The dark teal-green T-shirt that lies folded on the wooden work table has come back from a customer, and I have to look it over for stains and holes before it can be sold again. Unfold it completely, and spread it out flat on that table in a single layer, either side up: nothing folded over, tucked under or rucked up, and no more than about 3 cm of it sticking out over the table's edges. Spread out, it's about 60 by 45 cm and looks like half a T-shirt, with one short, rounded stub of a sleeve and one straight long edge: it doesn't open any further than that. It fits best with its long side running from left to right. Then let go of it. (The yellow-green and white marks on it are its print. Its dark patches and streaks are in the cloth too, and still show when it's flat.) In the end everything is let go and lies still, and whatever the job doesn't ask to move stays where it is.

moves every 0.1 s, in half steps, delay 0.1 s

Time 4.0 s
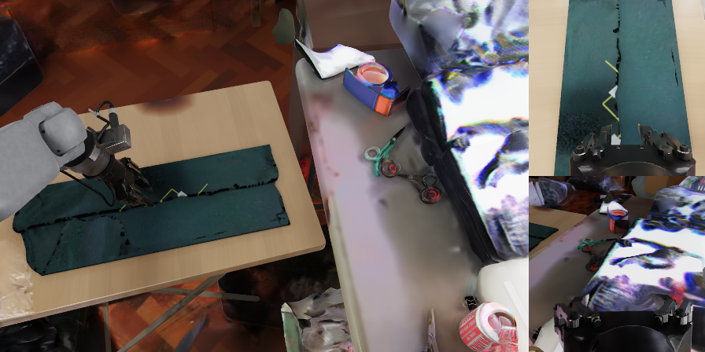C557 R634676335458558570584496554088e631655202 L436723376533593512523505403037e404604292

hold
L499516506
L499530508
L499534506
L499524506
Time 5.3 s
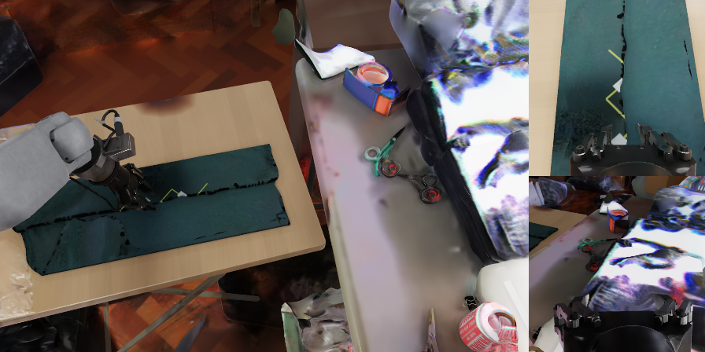C557 R634676335458558570584496554088e631655202 L436733379533594512523505403036e406611295

L502506498498500500463
L501506494498500498475
L501506494500500498491
L501506494500500500491
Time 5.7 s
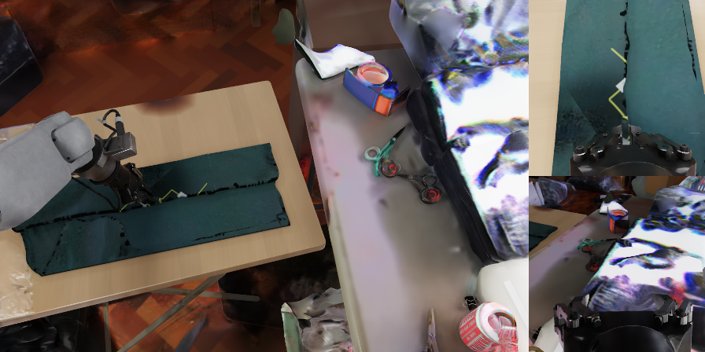C557 R634676335458558570584496554088e631655202 L436733380533594513523505403009e406611295

L501504494498500500491
L501504494
L500504496
L500504496
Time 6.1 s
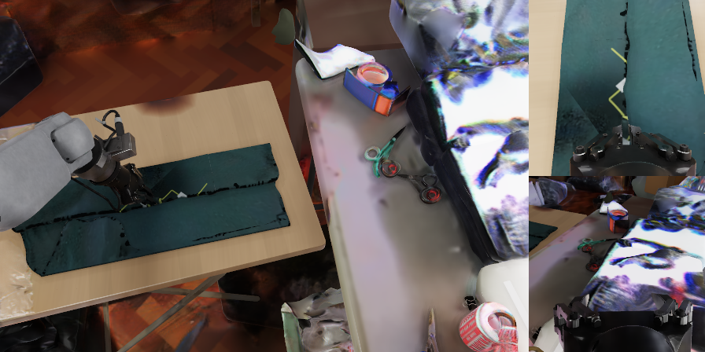C557 R634676335458558570584496554088e631655202 L436733379533594513523505403009e406611295

L500504496
L500502496
L500502498
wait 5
L496470498
L492440499
L488412521
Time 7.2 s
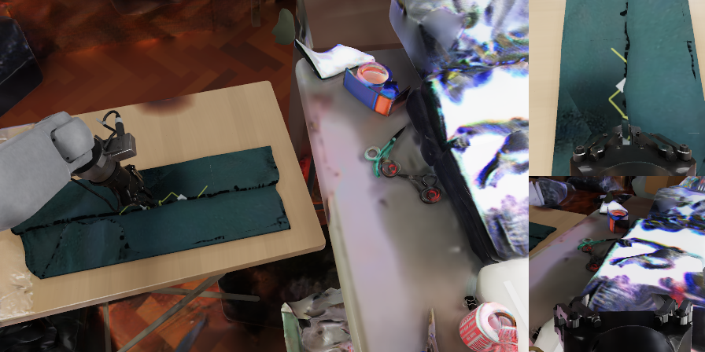C557 R634676335458558570584496554088e631655202 L436730377533594509522502402009e406609295

L484398544508498499491
L483402566512498501491
L484406580514498501491
L485424588514498501491
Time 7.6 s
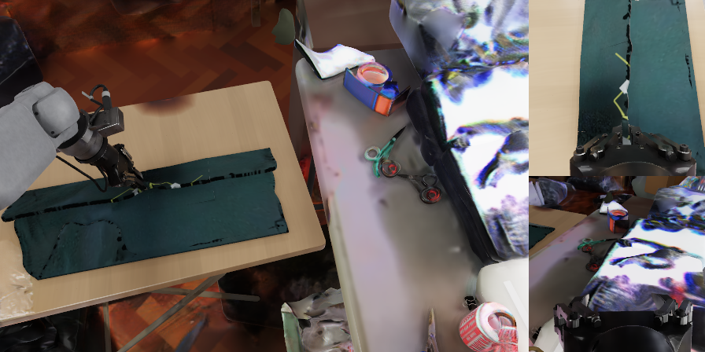C557 R634676335458558570584496554088e631655202 L432713386532594512522505403009e408606295

L485438590514498501491
L487458574512500501491
L486466576514500501491
L484470584518498500491
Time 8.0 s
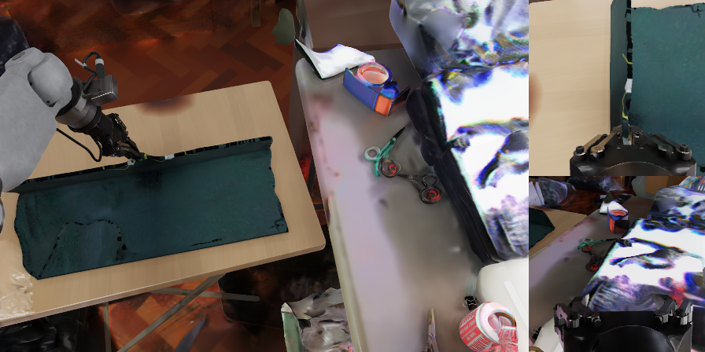C557 R634676335458558570584496554088e631655202 L430708397531594516521510403009e413611298

L484474578518496502491
L482480576520498502491
L482482578524498504491
L485484574522498504491
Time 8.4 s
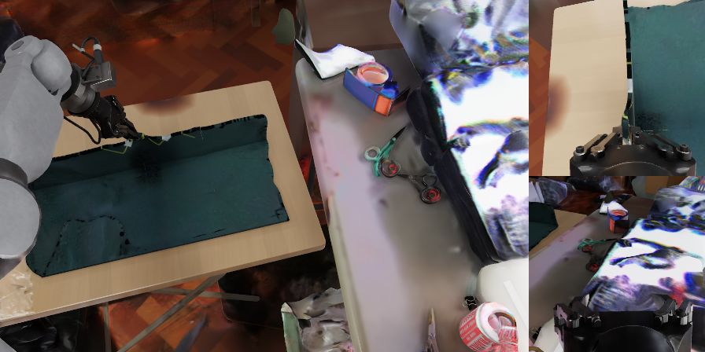C557 R634676335458558570584496554088e631655202 L427708410529592527521521405009e418619302

L491482549516498500491e513530509
L493484545516498500491
L491484545516498500491
L490486543514498501491
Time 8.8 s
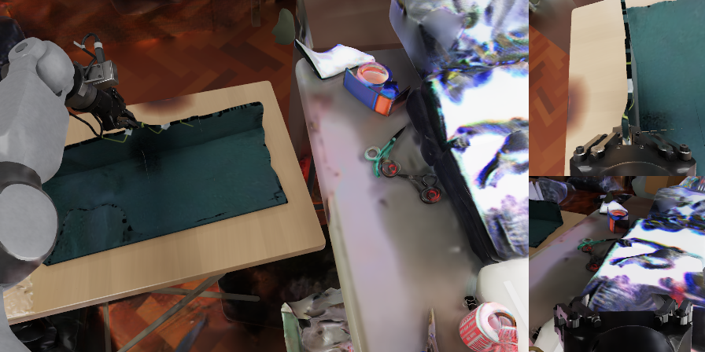C557 R634676335458558570584496554088e631655202 L426708417527590534521529407009e421625304

L492486537514500501492
L491488533512500501491
L493490527510498501491
L492490525510498501491e504512502
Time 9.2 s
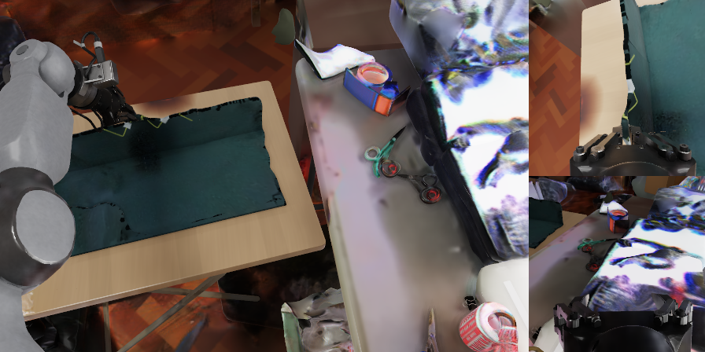C557 R634676335458558570584496554088e631655202 L425709423526588540521535409009e424630305

L496490521508500499491
L494490523508500499491
L494490519508498499491
L495488513
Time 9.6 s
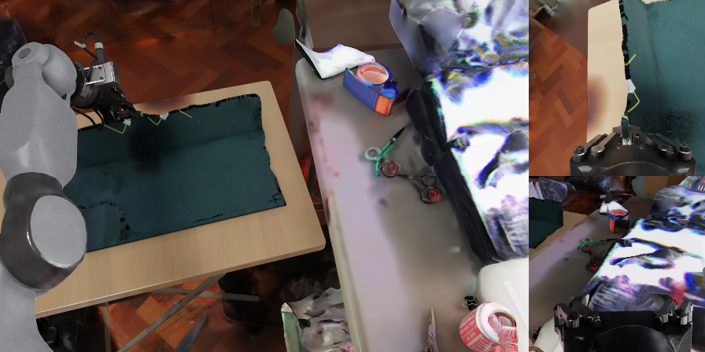C557 R634676335458558570584496554088e631655202 L424709425526587542520538410009e426634305

L497486510
L497486508
L497486508
L497486508
L497486508
L497488506
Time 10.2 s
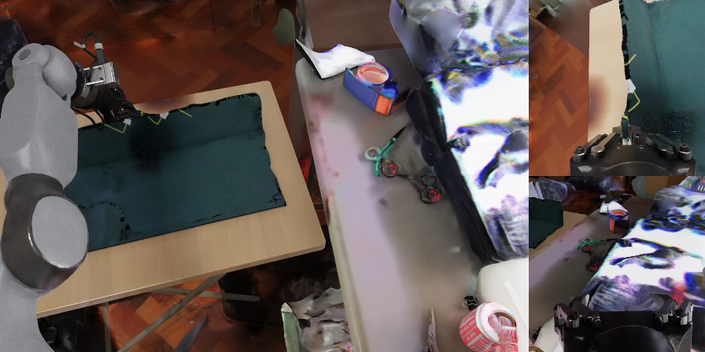C557 R634676335458558570584496554088e631655202 L424709426526586543521539410009e426634305

L498492504
L500494502
L498496502
Le504504502
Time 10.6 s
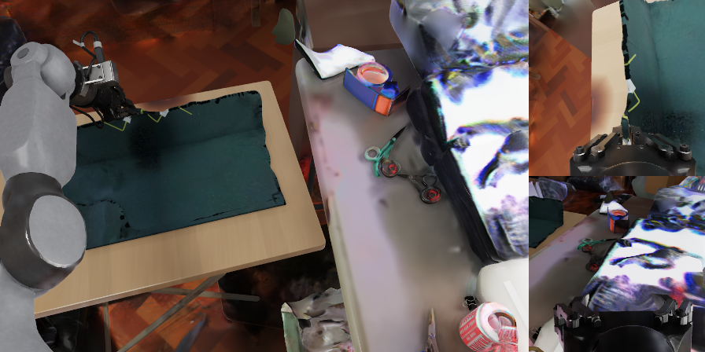C557 R634676335458558570584496554088e631655202 L424708426527586544521539410009e426633305

hold
hold
hold
hold
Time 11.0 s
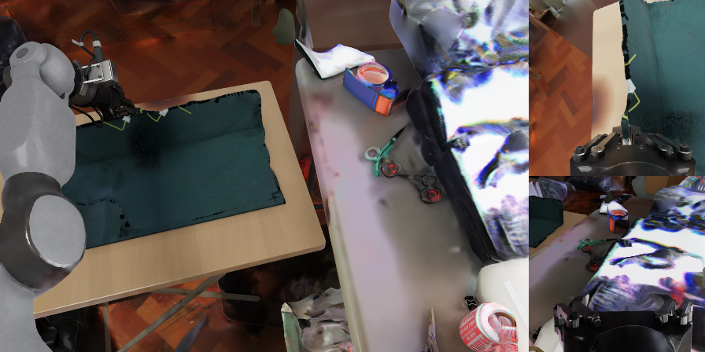C557 R634676335458558570584496554088e631655202 L424708426526586544521539411009e426634305

L495508515504498502491
L493514527508498503491
L497520528510498503491
L502514518
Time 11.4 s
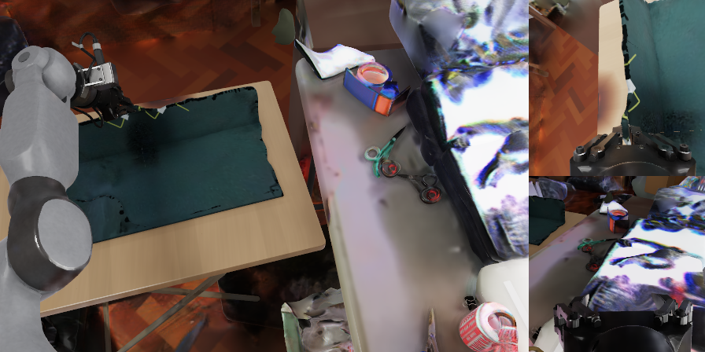C557 R634676335458558570584496554088e631655202 L422709430524584550522545414009e427637305

L503514514504502502491
L503516514506502501491
L503516512506500501491
L503518510506500501491
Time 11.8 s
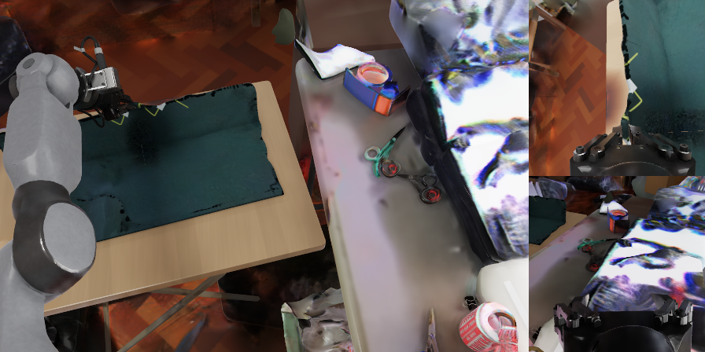C557 R634676335458558570584496554088e631655202 L421710433523581554522550416009e428640305

L505518510506502501491
L505518508506500503491
L506516503
L504514502502500500531e510518499
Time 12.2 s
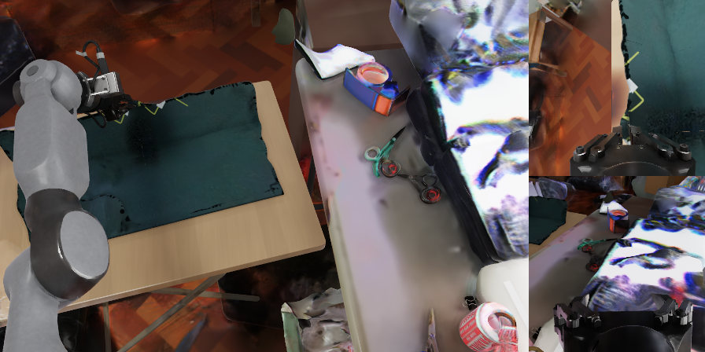C557 R634676335458558570584496554088e631655202 L420712436521579558521554419009e430644305

L508512497500502498531
L509514493498502498526
L513526487494502501510
L513530485492502501500
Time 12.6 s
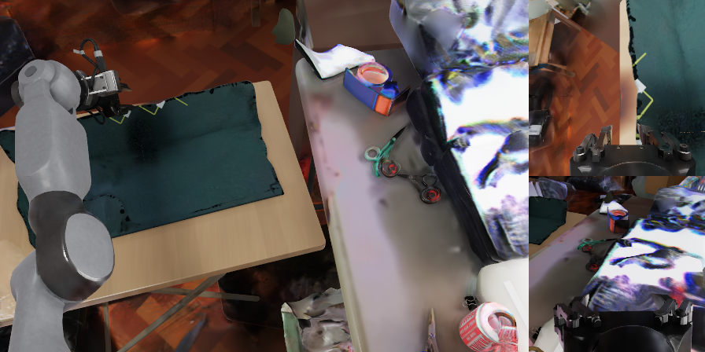C557 R634676335458558570584496554088e631655202 L420709438521577561522557421037e431645305

L512532483492504499500
L512532483492504499500
L515532484494502501500e506512499
L513532485494502501500e510518499
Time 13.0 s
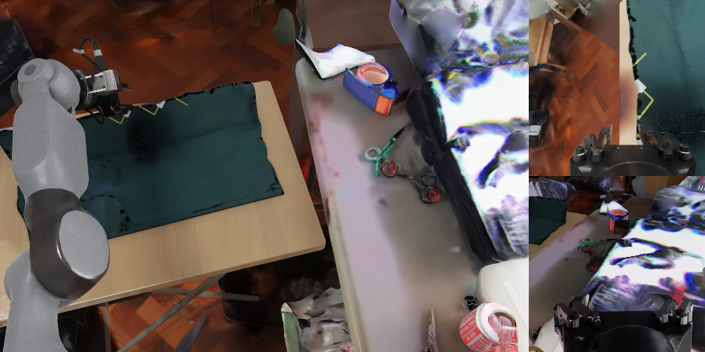C557 R634676335458558570584496554088e631655202 L420709438521577560522556421037e430645305

L513532485494502501500e502508498
L512532483492504499500
L513532485492504501500e496500498
L514532482492504501500e502506500
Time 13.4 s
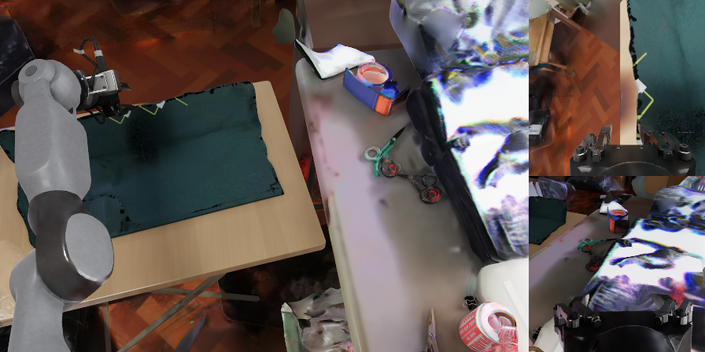C557 R634676335458558570584496554088e631655202 L420709438521577560522556420037e431646305

L512532483494502501500e508514499
L513532485494502499500
L513532485494502499500e498502498
L514532482492504499500
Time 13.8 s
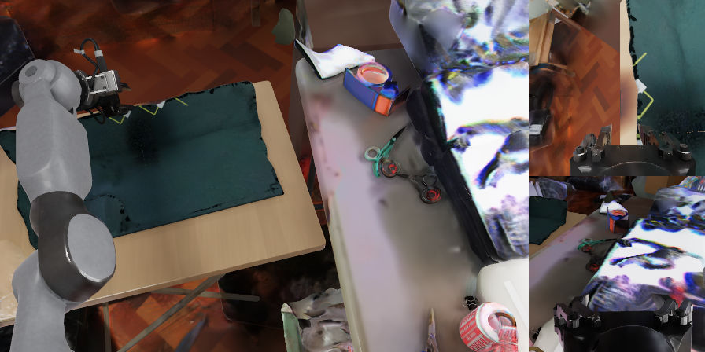C557 R634676335458558570584496554088e631655202 L420709438521577561522557421037e431646305

L513532485492502501500e498502500
L513532485492502501500
L513532485494504501500
L512532483494504499500
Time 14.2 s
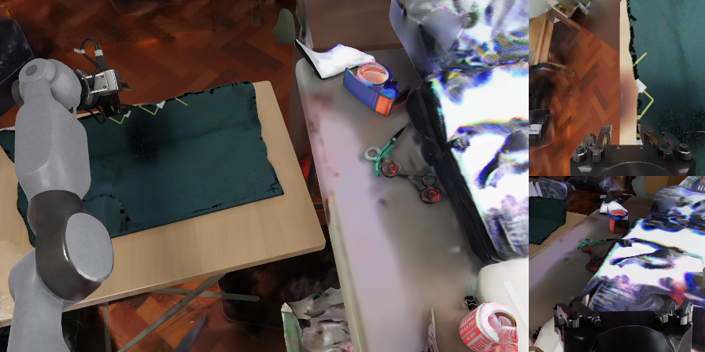C557 R634676335458558570584496554088e631655202 L420709438521577560522557421037e431645305

L512532483492502499500
L513532485492502501500
L513532485492504501500
L513532485494504499500
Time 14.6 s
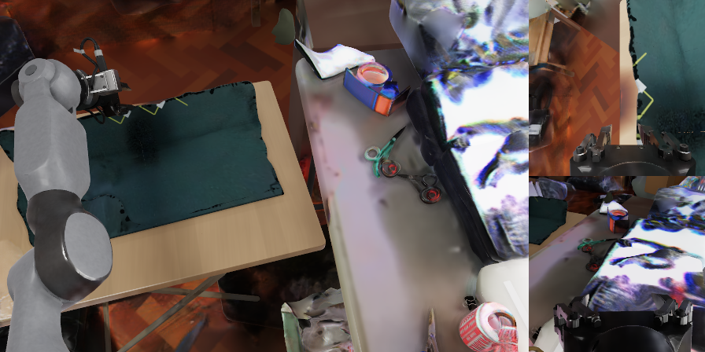C557 R634676335458558570584496554088e631655202 L420709438521577560522556420037e432647305

L509514453486506497500e534550497
L502496423478508498500e548566495
L492514416478508500500
L480536420480508500500
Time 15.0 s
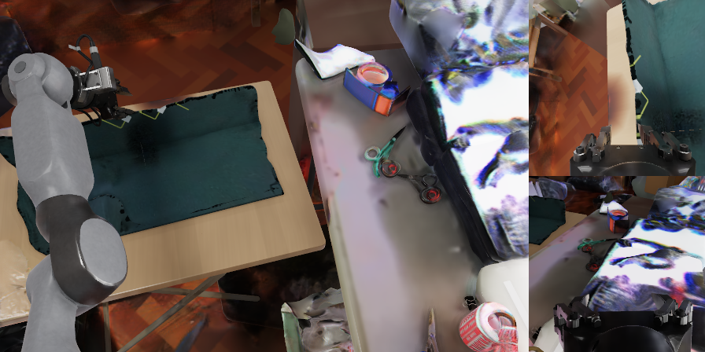C557 R634676335458558570584496554088e631655202 L421706428525582552518548414038e435651305

L482546423480508500500
L474556418476506502500
L465564409472506503500
L457566410472504505500
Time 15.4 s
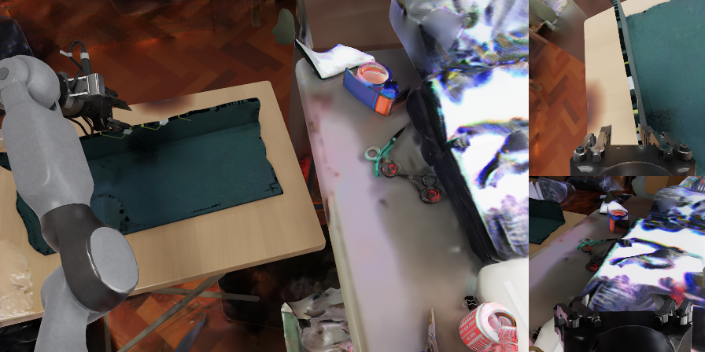C557 R634676335458558570584496554088e631655202 L421707415531586541513539409038e438654304

L461566412474506503500
L467566409474506503500
L472562406474506499500e553416523
L500500500500500500500
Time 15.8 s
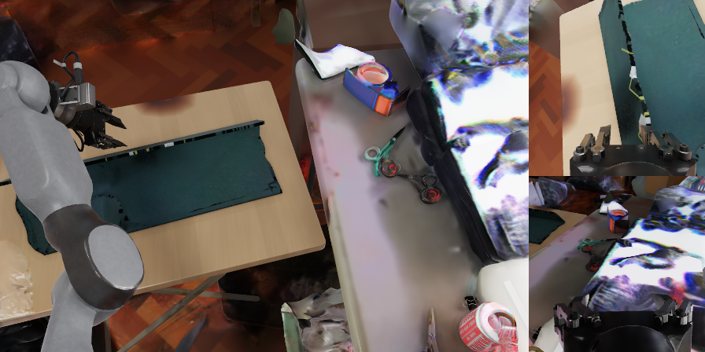C557 R634676335458558570584496554088e631655202 L415712406526591531509530405040e441654305

L500500500500500500500
L497508492495504509500
L489512489496502504500
L500504496
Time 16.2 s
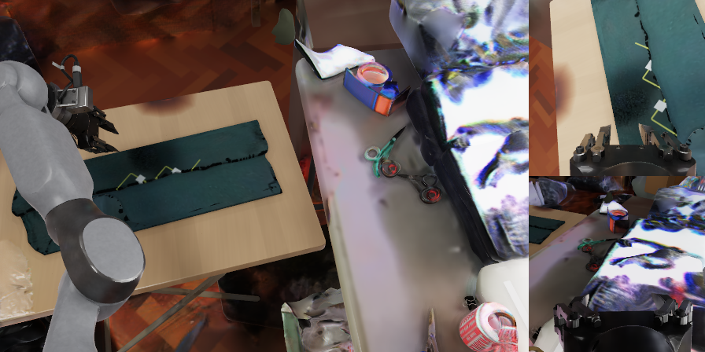C557 R634676335458558570584496554088e631655202 L415711406527591532509531405040e442651305

L502502498e491514495
L504502498e492514497
L500504496e494512497
Le494512497
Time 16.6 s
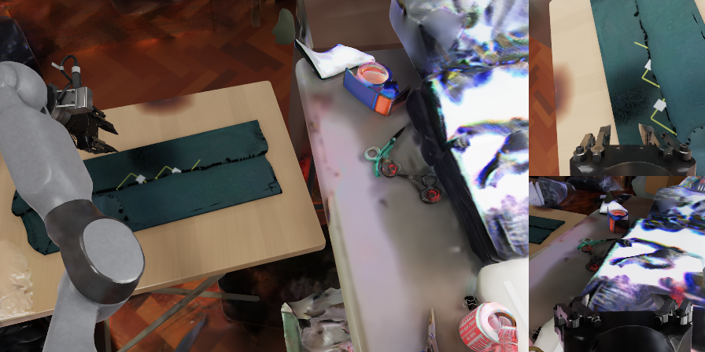C557 R634676335458558570584496554088e631655202 L415712406527591532509531405040e442652305

Le494510497
Le494510497
Le494510497
Le492510497
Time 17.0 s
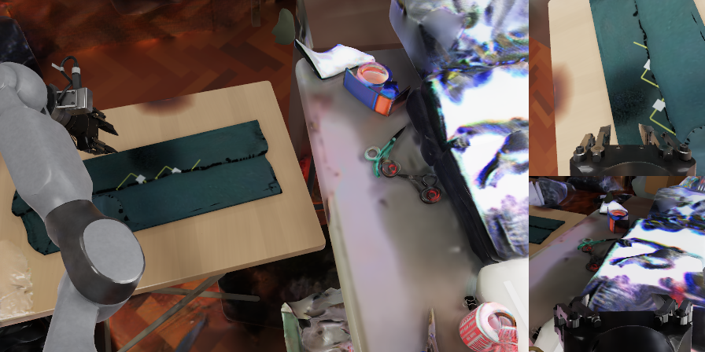C557 R634676335458558570584496554088e631655202 L415712406527591532509530405040e442652305

L502498504e498498500
L509492511e494492503
L518486522502502498500e486482503
L526478534e478472504
L532476537504502496500e472464505
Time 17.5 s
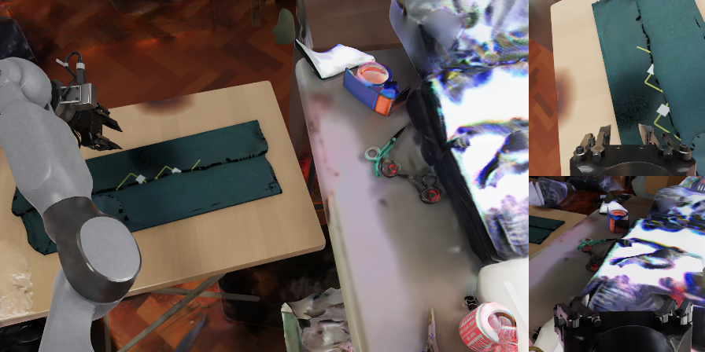C557 R634676335458558570584496554088e631655202 L419709411528590532508531405040e439648306

L540476538504504496500e468458503
L542478534502502496500e462452502
L541482526500502496500e458444500
L540488516498500496500e453438497
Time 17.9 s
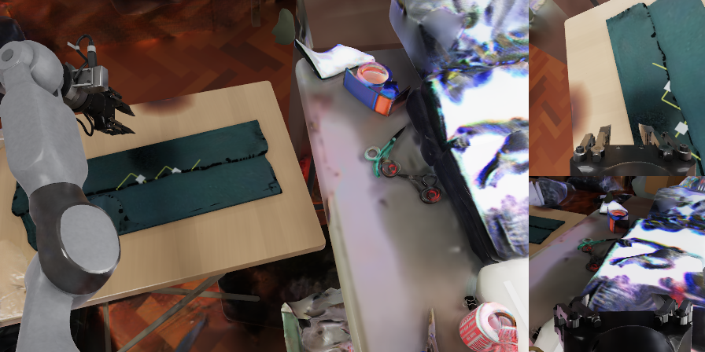C557 R634676335458558570584496554088e631655202 L426706417531589534509532406040e434641306

L535496507495498494500e447434493
L530504497493496495500e436426488
L524510481491494495500e428416483
L525516473491492493500e413400477
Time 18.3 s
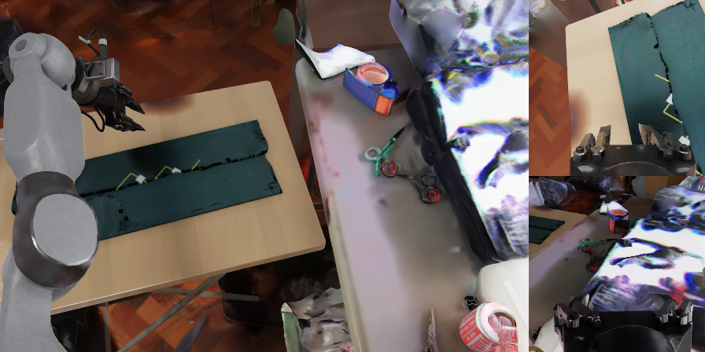C557 R634676335458558570584496554088e631655202 L429706416529591531511529405040e435634307

L536526460489488487500e380378464
L530544437484484485500e338364450
L536562416480482486500e301358438
L550576394474486485500e269364427
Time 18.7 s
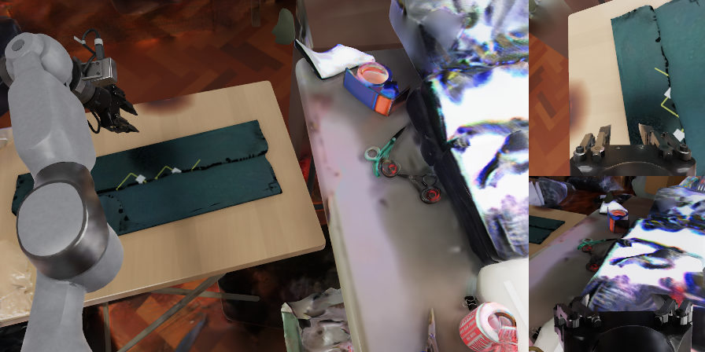C557 R634676335458558570584496554088e631655202 L423707412526591531521526406040e443626308

L566582383472490485500e245382419
L570570396478492486500e224406413
L538534436491490493500e203428410
L500512460500490504500e191432407
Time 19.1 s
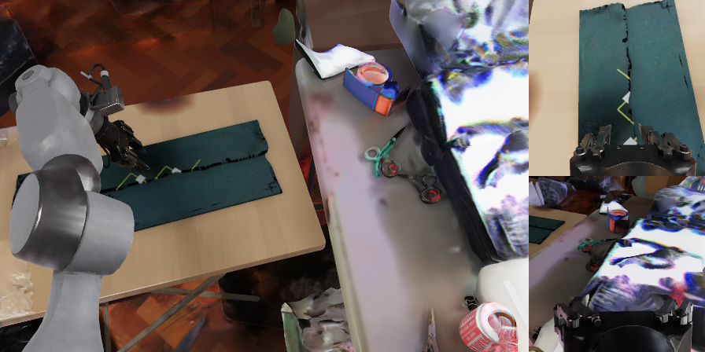C557 R634676335458558570584496554088e631655202 L432718395534593517526509404040e447618307

L500506476505492508500e189432407
L505502485507494507500e189434407
L505502487507494507500e189434407
L505500491509494509500e189434407
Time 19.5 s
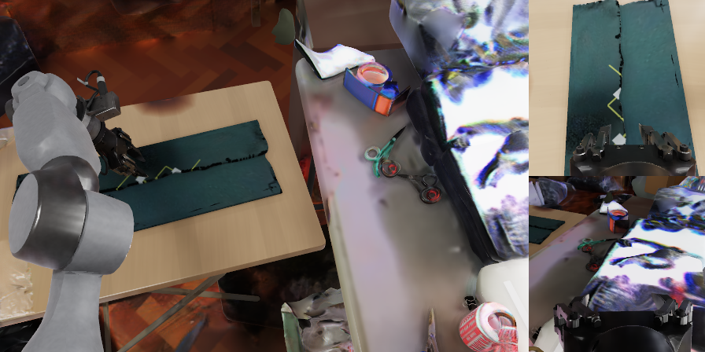C557 R634676335458558570584496554088e631655202 L431719393534593516527506404040e447617307

L506498495509494509500e189434407
L506498495509494509500e189434407
L506498495509494509500e189434407
L504498496509494509500e189434407
L503498494509494509500e189434407
L503500494509494509500e189434407
L503500494509494509500e189434407
L503500494509494509500e189434407
L503500494509494509500e189434407
L503500494509494509500e191434407
L503500494509494509500e191434407
L510492521504500502500
L520486542506498503500
L528482555511498505500
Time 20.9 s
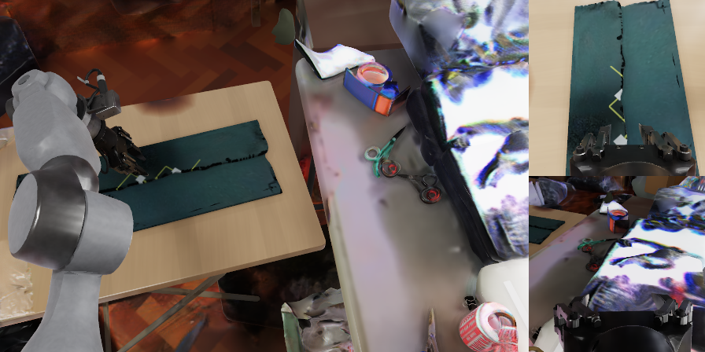C557 R634676335458558570584496554088e631655202 L433717398533592519528509404040e447618307

L528482555511500505500
L528484555511500505500
L530482555511500505500
L528484553509500505500
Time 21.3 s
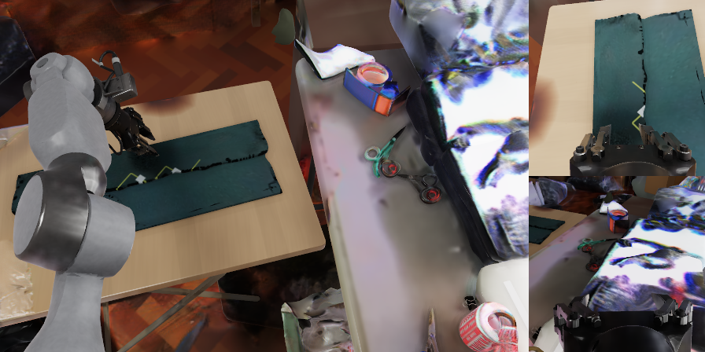C557 R634676335458558570584496554088e631655202 L439713409530592525529516406040e446622308

L526482556509498505500
L528484553511500505500e486546501
L531482551511500505500e472556499
L533486529505502508500
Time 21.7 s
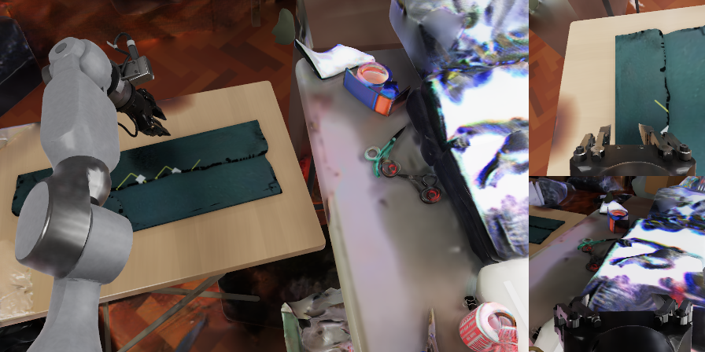C557 R634676335458558570584496554088e631655202 L444709419527591531530523407040e445627308

L549482511e522504502
L561476504
L557476504
L555476504
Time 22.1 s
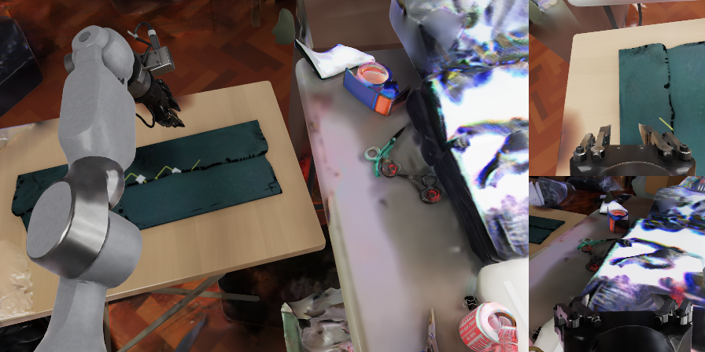C557 R634676335458558570584496554088e631655202 L453706420527591531529523407040e446629308

L555478504
L542486502
L534492497
L532494495
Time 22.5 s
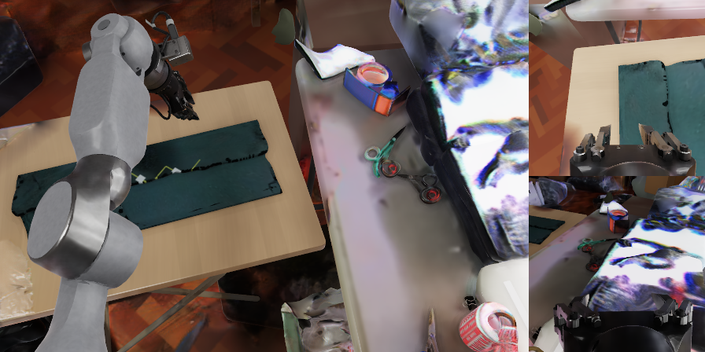C557 R634676335458558570584496554088e631655202 L461702421527591530529522407040e447629308

L530494495
L521496494
L515500488
L511502485e384552486
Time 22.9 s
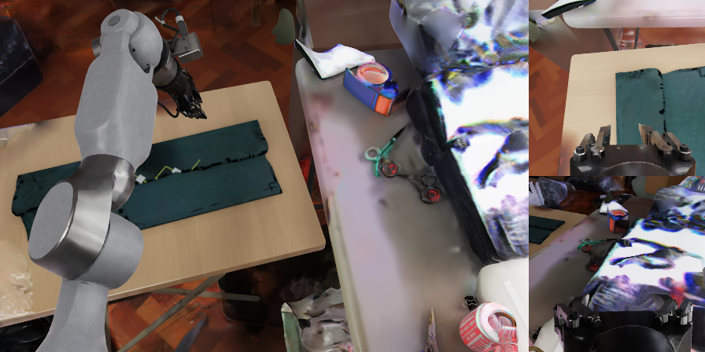C557 R634676335458558570584496554088e631655202 L465700420527592529529521407040e442632308

L509504485e402536486
L500514478501504510500
L516506484
L509502493
